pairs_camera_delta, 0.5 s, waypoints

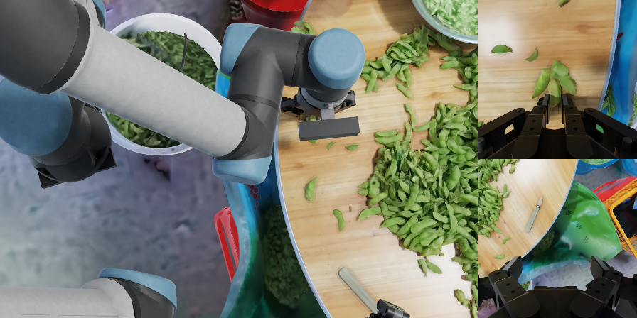R 147 242 719, 0 19 98, -39 91 -17, 85. L 133 -84 1074, 1 18 98, -100 10 -1, 13. Camera 1061, 0 -18 -98

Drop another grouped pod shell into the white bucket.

R: position x=+0 y=+0 z=+0 | L: position x=-2 y=-19 z=-19 rotation rx=-0.2 ry=-0.3 rz=+0.6 grip=-13
